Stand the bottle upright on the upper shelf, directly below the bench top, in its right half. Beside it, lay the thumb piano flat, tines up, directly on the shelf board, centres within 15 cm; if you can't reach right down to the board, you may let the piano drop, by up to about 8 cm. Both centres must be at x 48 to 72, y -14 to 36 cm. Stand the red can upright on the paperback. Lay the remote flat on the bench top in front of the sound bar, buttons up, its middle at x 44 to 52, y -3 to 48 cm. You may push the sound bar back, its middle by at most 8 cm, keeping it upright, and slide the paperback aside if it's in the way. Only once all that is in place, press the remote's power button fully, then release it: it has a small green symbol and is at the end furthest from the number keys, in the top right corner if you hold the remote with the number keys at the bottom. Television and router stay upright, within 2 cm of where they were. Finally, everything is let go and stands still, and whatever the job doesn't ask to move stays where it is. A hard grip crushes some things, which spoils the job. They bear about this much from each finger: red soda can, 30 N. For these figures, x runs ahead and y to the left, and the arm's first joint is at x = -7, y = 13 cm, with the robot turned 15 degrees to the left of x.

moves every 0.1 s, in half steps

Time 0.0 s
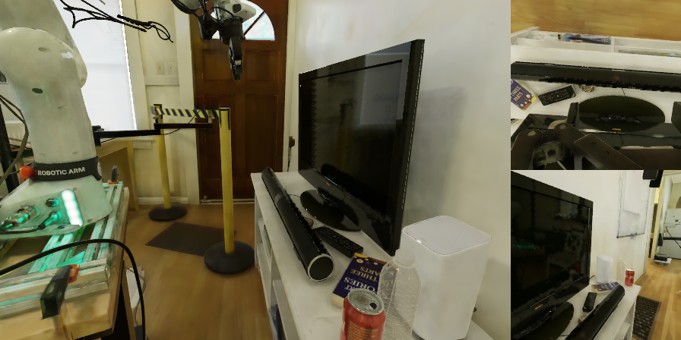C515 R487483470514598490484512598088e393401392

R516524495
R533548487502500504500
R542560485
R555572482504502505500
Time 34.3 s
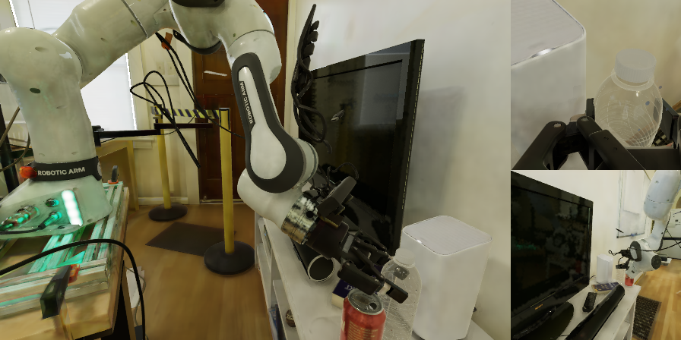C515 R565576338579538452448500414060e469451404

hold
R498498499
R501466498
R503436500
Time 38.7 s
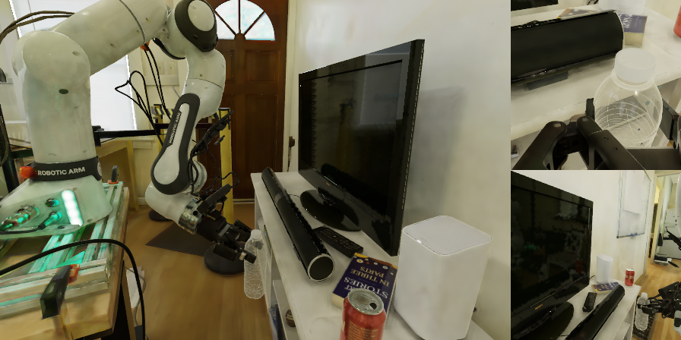C515 R504599394588540474471501404060e453455437

R499584544495496494490
R500570533494498495490
R499572534494498495490
R497576536494496495490
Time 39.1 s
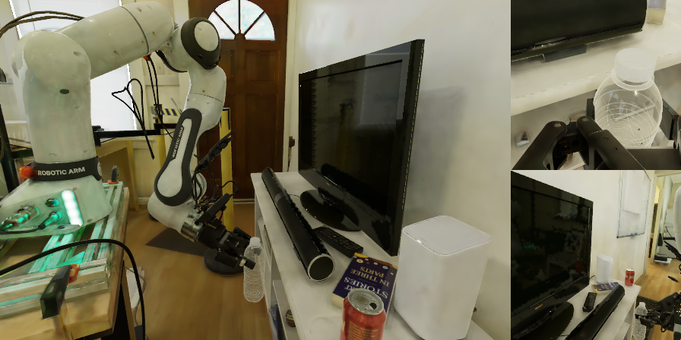C515 R503608402589540477474502404060e454464441

R497582543494496495490
R498570532492496494490
R497574533491496495490
R497578536491496495490
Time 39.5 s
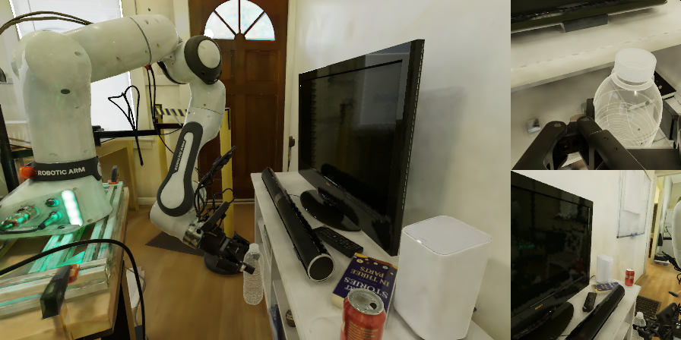C515 R502618409589540480477504403060e453473443

R495584542491496495490
R497570530489496494490
R500572533489496494490
R503576535489494494490
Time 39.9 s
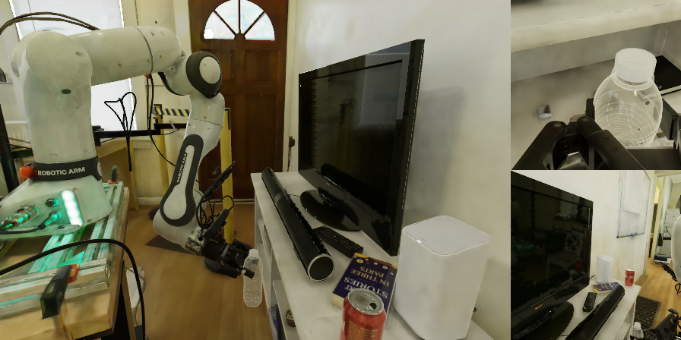C515 R502627416590540483480504402060e452482445

R506584545491494495490
R503570532491496495490
R516566535491492495490
R528564539491490495490
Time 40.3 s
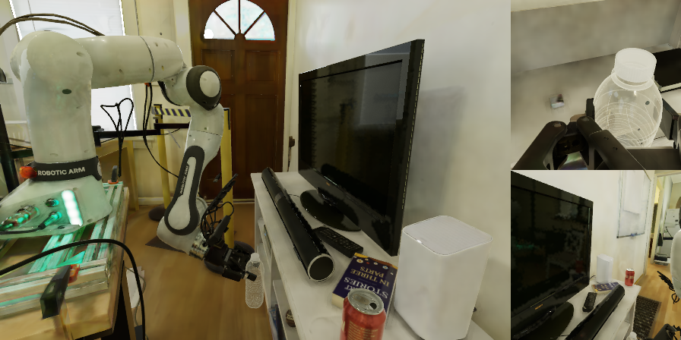C515 R504635424591539487484504401060e451490445

R540566549491486495490
R533558539491488498490
R543552539491486498490
R555548537492484501490
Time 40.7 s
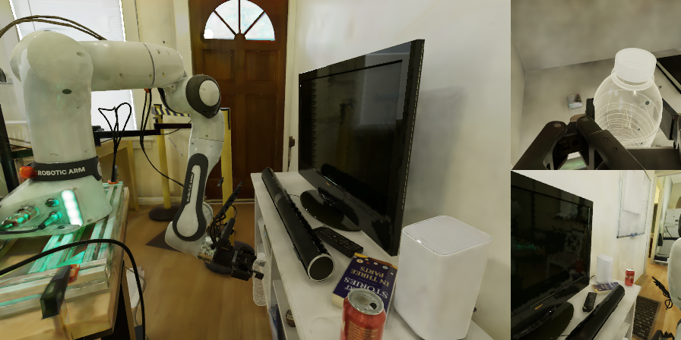C515 R510640432593537493491504400060e451496445

R568544543492482501490
R556540528490486503490
R558538530490486503490
R558538530492486504490
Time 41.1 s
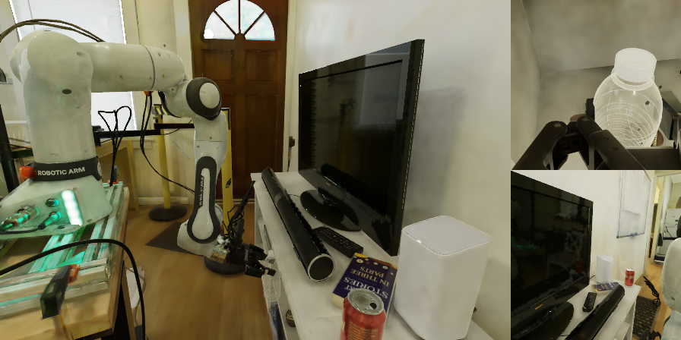C515 R519642439593536500499503400060e451498444

R558536530493484502490
R545534517493488502490
R538536509493492502490e513536477
R531540506492494504490e514536473
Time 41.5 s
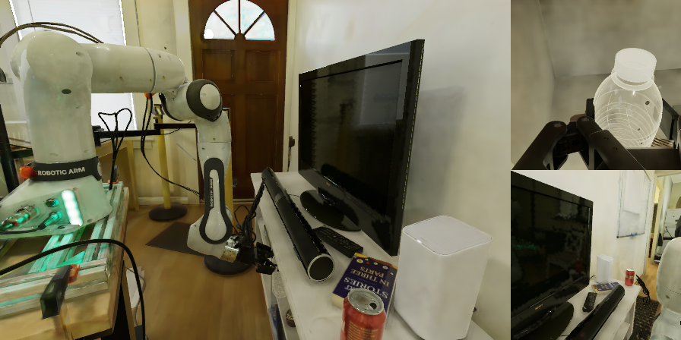C515 R527642444593536506505503400060e452500443

R529540505492494504490
R526540502492496504490
R519538502492496504490
R510536500492498504490
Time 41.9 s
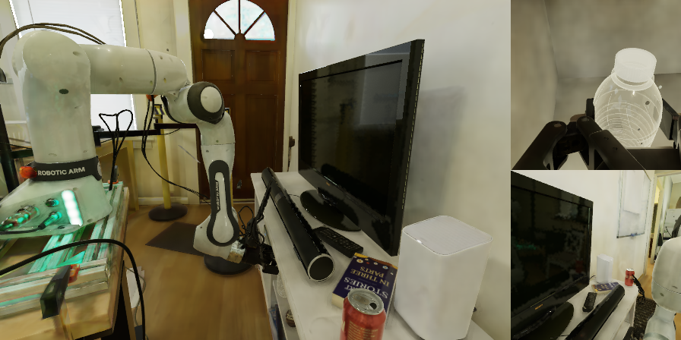C515 R531644446593536508508502400060e454502440

R508536496495498504490
R508538493495500504490
R509542492495500504490e508534476
R512542491492500504490e510536475
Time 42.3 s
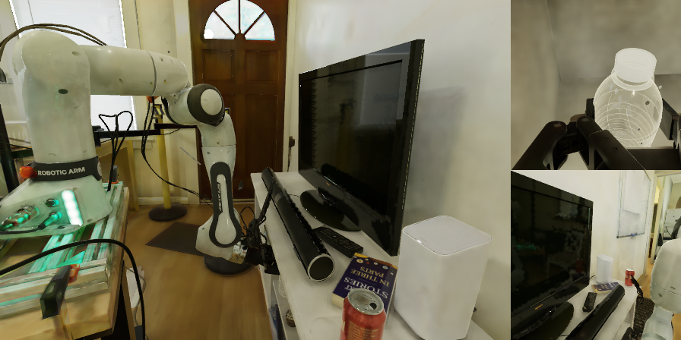C515 R533645447593536509509503400060e454503439

R507540491492500504490
R503536490494502505490
R496532492495502504490
R492530494495500504490
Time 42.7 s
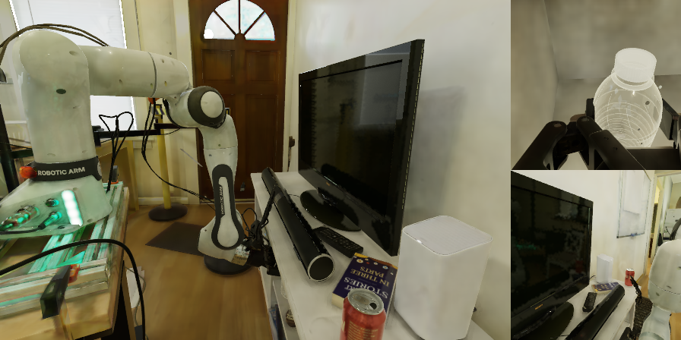C515 R535646447593536509509502400060e455505438

R491530493494500505490
R491530493494500505490
R493526492495502504490
R496518495
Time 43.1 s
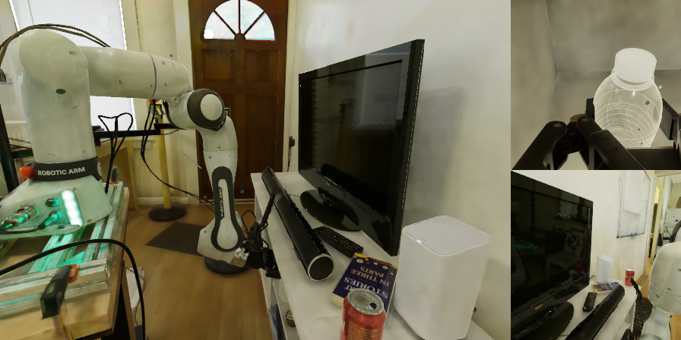C515 R533649446592537508509500400060e455506437

R501510496
hold
hold
hold
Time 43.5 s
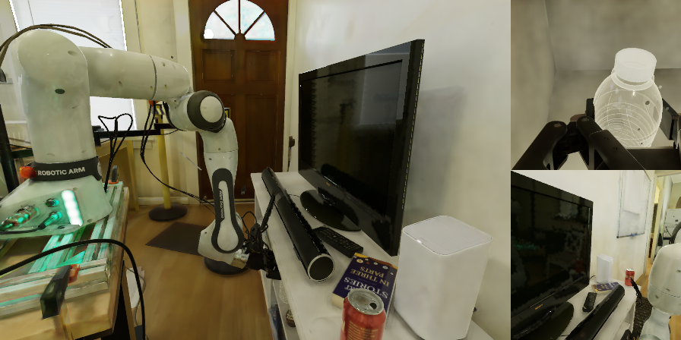C515 R534650446592537508509500400060e455507436

R497500498
R497500498
hold
hold
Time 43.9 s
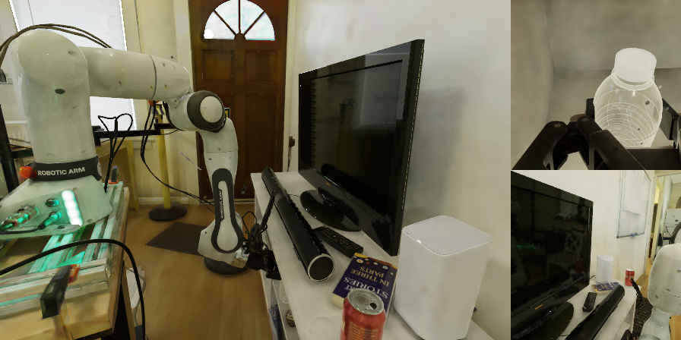C515 R534650446592537507508500400060e455507436

hold
R498498499500498500528
R498498499500498500528
R498498499500498500528
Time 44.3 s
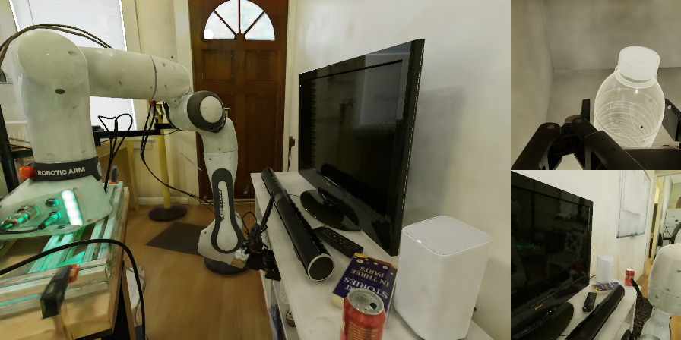C515 R534650446592538507508500400072e455507436

R500498500500498500520
R502496501500498500511
R503494502
R503494502
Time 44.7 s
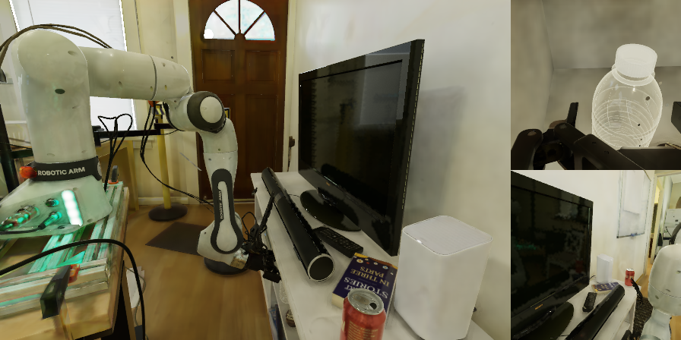C515 R533650445592538507508500400088e455508436

R503494502
R500494503
R500494503
R499496504
R499496504
R499496504
R499496502
hold
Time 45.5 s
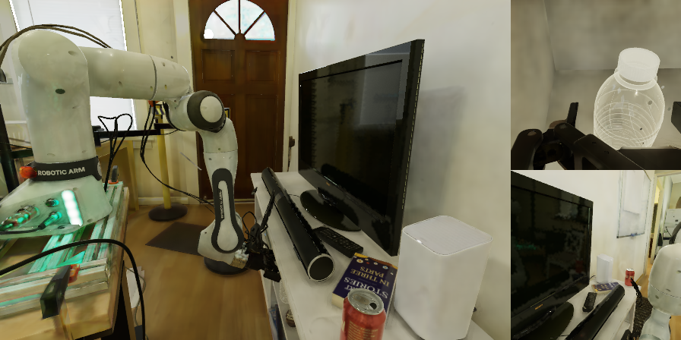C515 R534650446592538508509499400088e455507436

hold
hold
hold
hold
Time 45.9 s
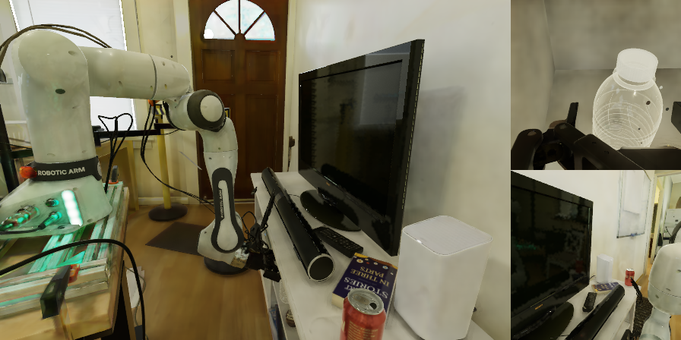C515 R534649446592538508509499400088e455507437

hold
R472496496
R445492493502502501500
R420486489502504501500
R407478489500506500500
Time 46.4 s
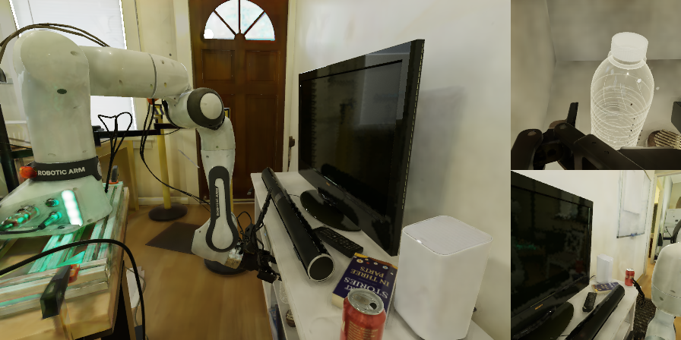C515 R526650445591541508509500400088e454505439

R403472485501508498500
R397448466500514500500
R394426448500520503500
R420396423499528504500
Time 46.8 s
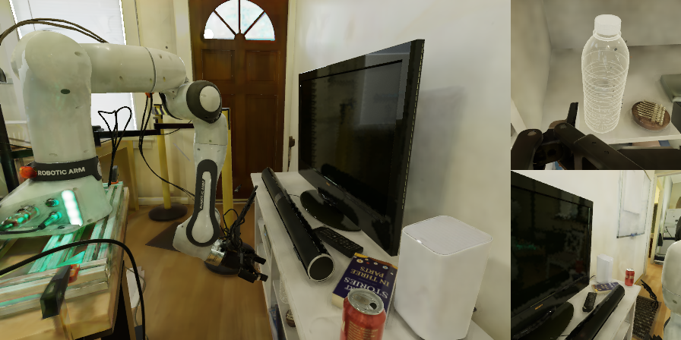C515 R511646440590544504504501400088e452497443

R447370408499534507500
R470352398501536508500
R481346394501540511500
R489350387500540513500
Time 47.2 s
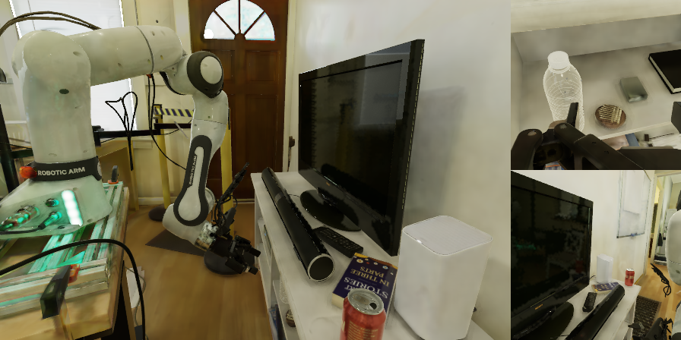C515 R505629426587548490488501401088e454478442

R494354384500540513500
R505358382501538511500
R511362385503538510500
R521366385502536507500
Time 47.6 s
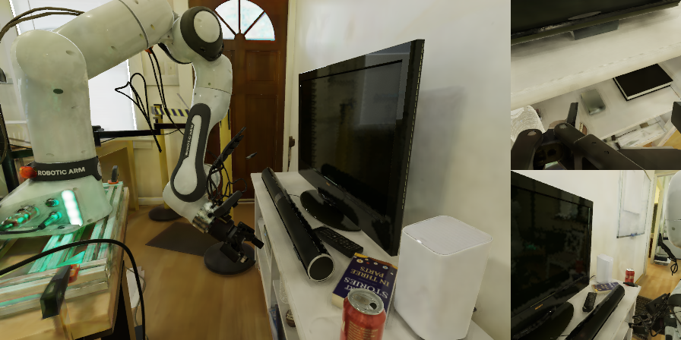C515 R506610409581553476471500404088e456456433

R529368388502534504500
R536370389500532503500
R540372392499530504500
R545372393499528504500
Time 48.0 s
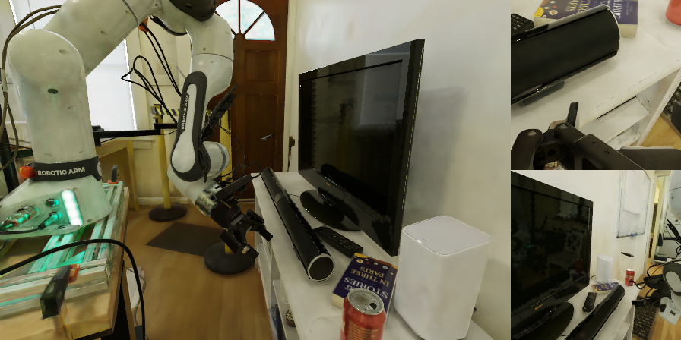C515 R510593392575556464456501410088e455439422

R548372393499528504500
R547390400498522503500
R548410408498518503500
R548426416496514502500
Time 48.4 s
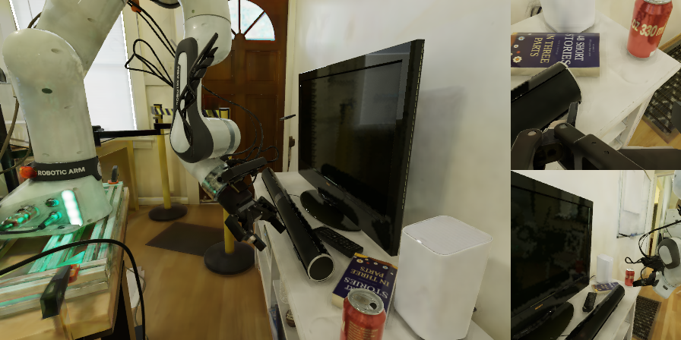C515 R514579376568558455444501417088e450427411

R542448439497510500500
R546464437497506500500
R554474430497504500500
R565478416494504501500
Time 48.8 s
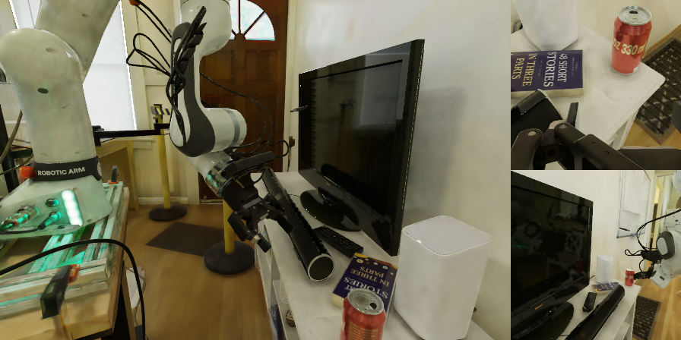C515 R517574367566558452440502420088e449424405

R564482428494504501500
R566490427
R567496433
R566502435494500501500
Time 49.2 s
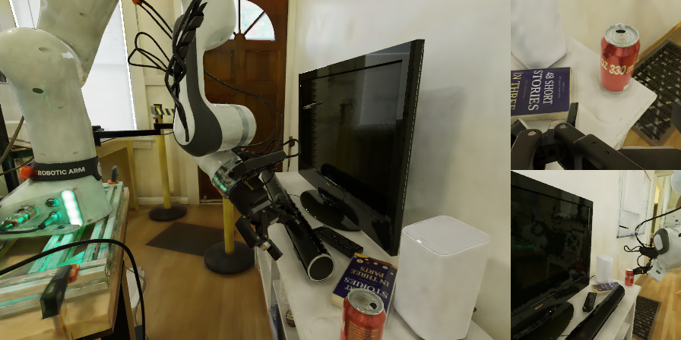C515 R522572357564558450438502422088e451424401

R563508438
R555510452
R552512459
R550510465
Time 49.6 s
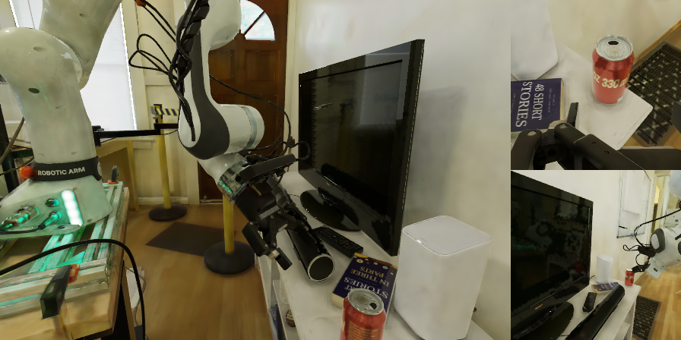C515 R525573351563559449437501422088e453425398

R549508467
R547508468
R544508469
R544508469497500498500
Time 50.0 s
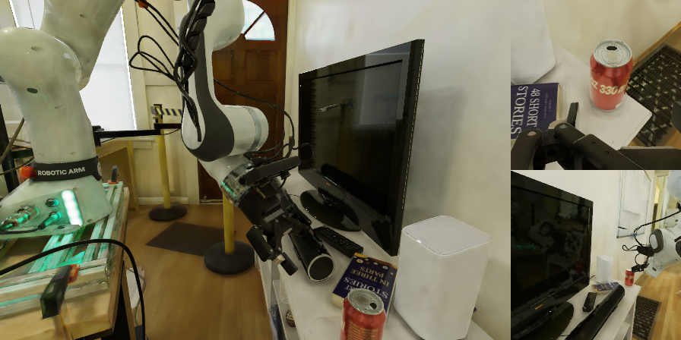C515 R527573348563559449437500422088e454427397

R543508470
R541506473
R539506479
R536506483
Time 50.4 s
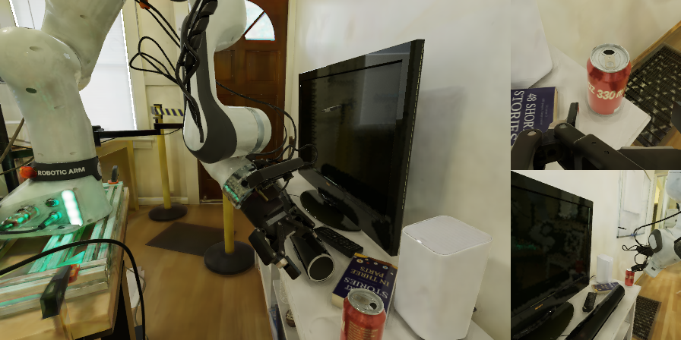C515 R528573346563558449437501423088e455427397

R535504484
R534504486
R534504486
R530506488
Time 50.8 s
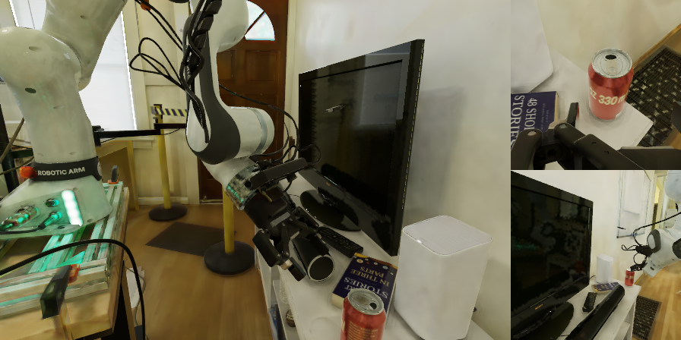C515 R531573345564558449437501423088e456428397

R521506493
R511506499
R503502502
R499500504
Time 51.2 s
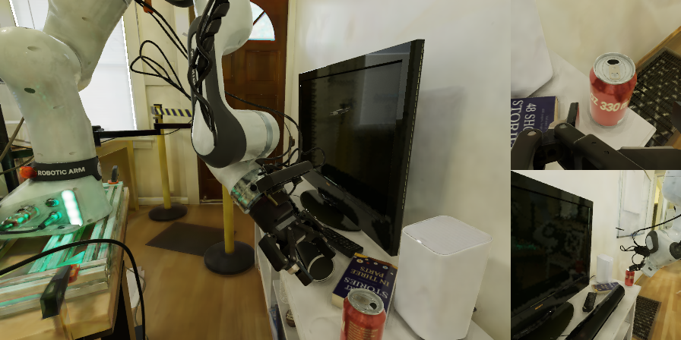C515 R533574344564557448437500422088e457430396

R498498506
R496496505
R498496503
R497496500
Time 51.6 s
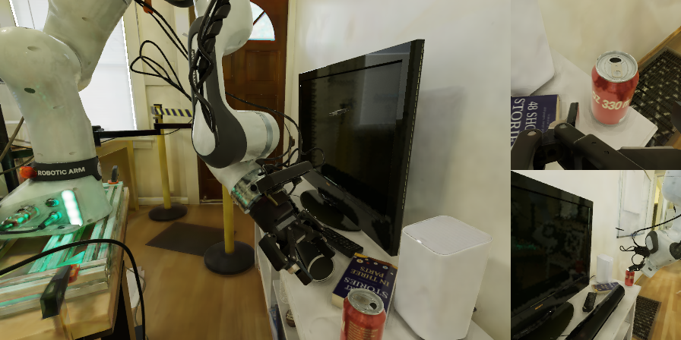C515 R533575344564557449437500422088e458430396

R497496500
R497494500
R513508487
R530522475
R548540461
R557554456
R553560460
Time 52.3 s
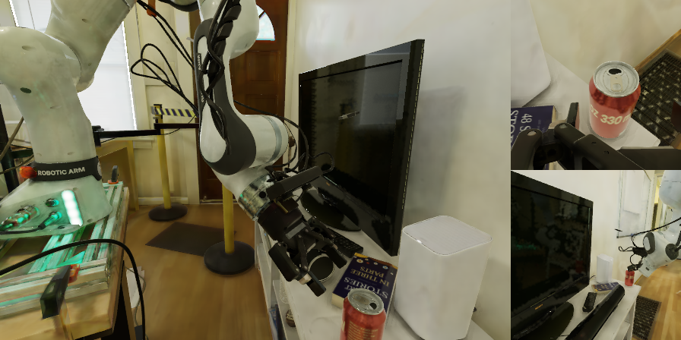C515 R538577339564557448437500422088e461434394

R549560467
R544556476
R539548482
R534542486
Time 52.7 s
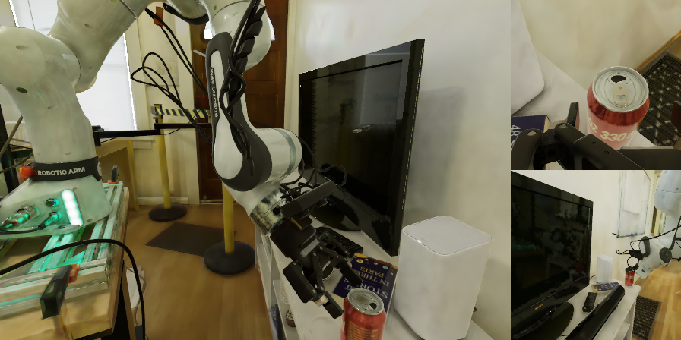C515 R543582335564557448437499422088e466440392

R526536490
R522532492
R519528495
R519528495
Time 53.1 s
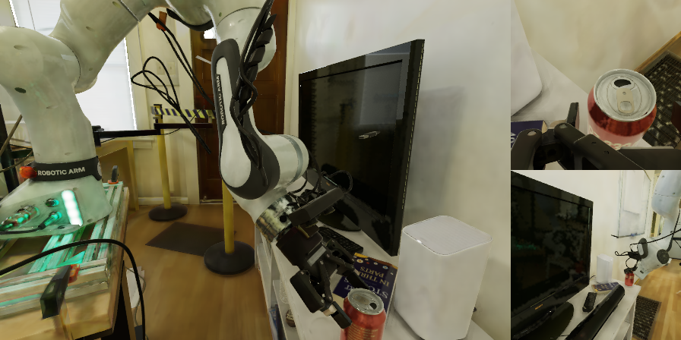C515 R546585333564557448437499422088e467444391

R519528495
R519528495
R515526497
R511522499
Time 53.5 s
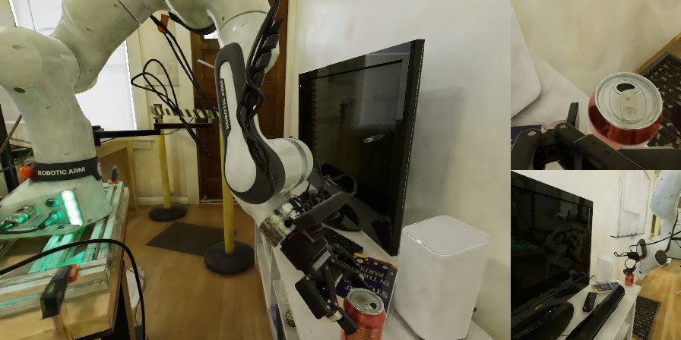C515 R547586332564557448437499422088e469446390

R509520502
R506516505
R505516504
R504516505
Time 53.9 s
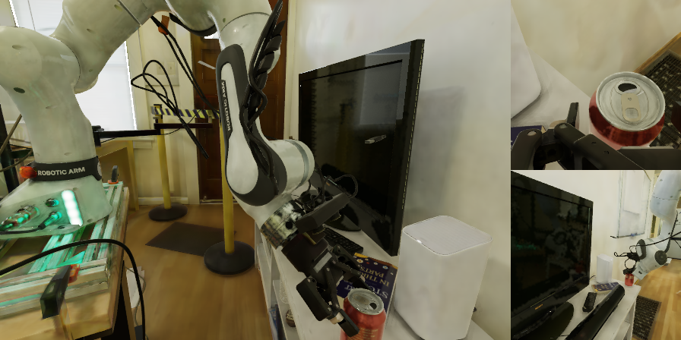C515 R548587332564557448437499422088e469447390

R503514502
R503510502
R503504502
hold
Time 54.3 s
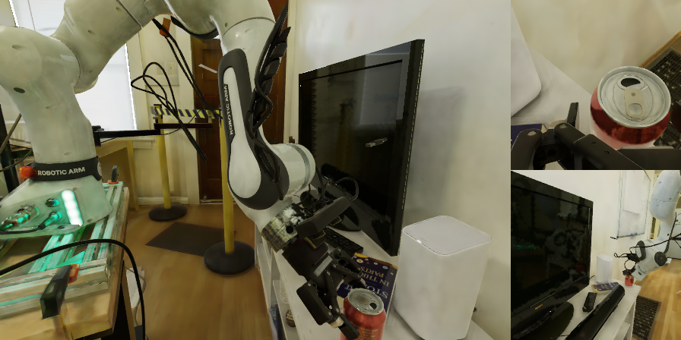C515 R548589332564557449437500422088e470448390

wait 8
R497498498
R497498498
R497498498
R497498498
R497498498
R497498498
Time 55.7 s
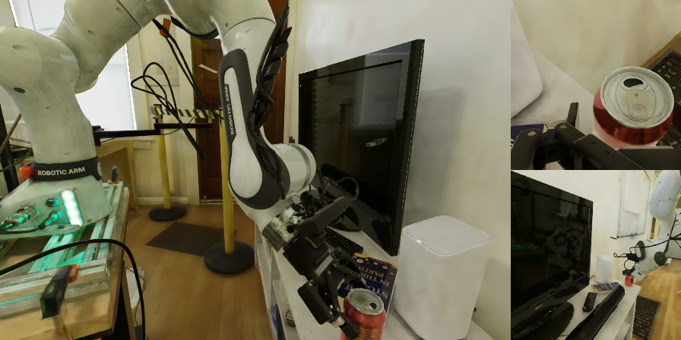C515 R549589332564557449437500422088e470448390

hold
hold
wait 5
R500498500500500500476
R500498500500500500476
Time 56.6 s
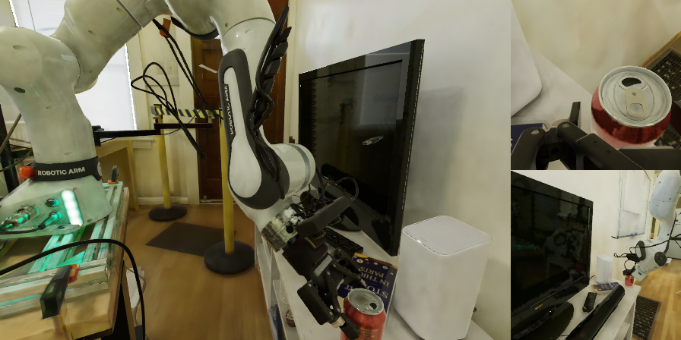C515 R548589332564557449437500422079e470448390

R500498500500500500480
R500498500500500500490
hold
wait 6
R494470501
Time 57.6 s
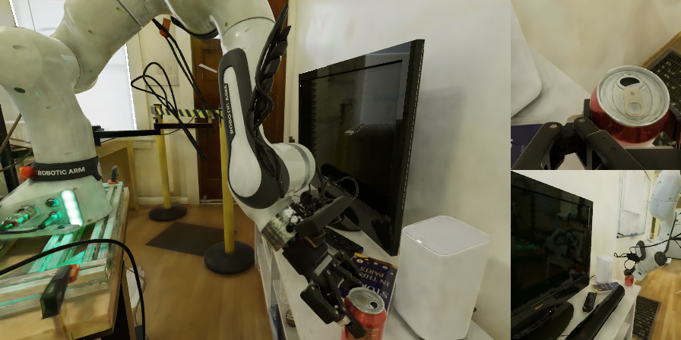C515 R548588332564557449437500422064e469447391

R486440502
R476400502
R469370501
R474360523499502502500
